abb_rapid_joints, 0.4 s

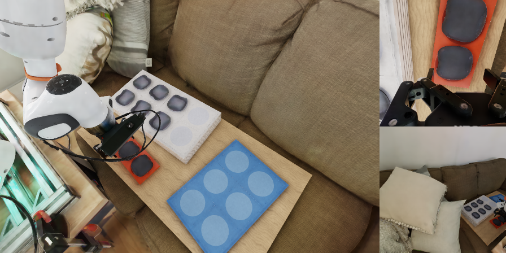R joints -18 58 2 -151 4 210 -119, 270 -80 244, 0 -1 -100, -99 -13 0, 87. Camera 278 -518 880, 30 42 -86, 70 -71 -11
MoveAbsJ [-18.3,58.4,2.3,-150.9,4.0,209.8,-118.5], vmax, fine, tool0;
g_MoveTo 87.2;

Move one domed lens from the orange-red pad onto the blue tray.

MoveAbsJ [-18.4,58.8,2.3,-150.5,3.9,209.9,-118.5], vmax, fine, tool0;
g_MoveTo 87.8;
